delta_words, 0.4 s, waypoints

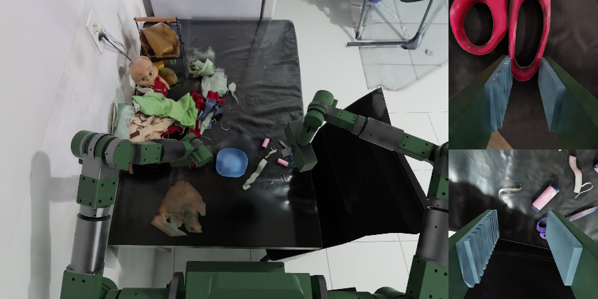R 243 978 423, 0 100 1, -24 -1 97, 41. L -131 1090 448, -6 99 12, 99 4 17, 22. Camera 1105, 0 90 43, 100 0 0

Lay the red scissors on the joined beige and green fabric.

R right 0 tipaway 0 close 1 L right 10 up 28 near 128 tipnear 2 cw 3 close 22
